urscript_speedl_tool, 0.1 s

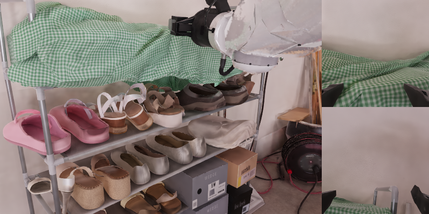R 440 -46 929, -54 -48 69, 83 -17 53, 86. L 61 -3 681, -40 -10 91, 92 2 40, 74. Camera 295, 0 29 96, 100 -1 0

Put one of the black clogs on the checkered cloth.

speedl(in_tool([-0.044, -0.059, -0.085, 0.42, -0.08, -0.69]), a=5) # right
rq_move(2) # right
speedl(in_tool([0.013, -0.101, -0.145, 0.10, -0.07, -0.07]), a=5) # left
rq_move(155) # left
